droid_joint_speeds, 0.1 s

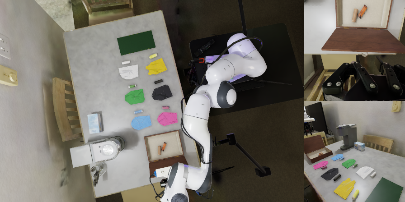R joints 20 66 65 -48 -56 92 -27, 539 562 236, 0 0 -100, -100 4 0, 44. Camera 574 223 1414, -2 -10 -99, -97 23 0

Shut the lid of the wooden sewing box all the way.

[-0.02, 0.03, -0.01, -0.04, -0.02, 0.05, 0.01, 0.50]
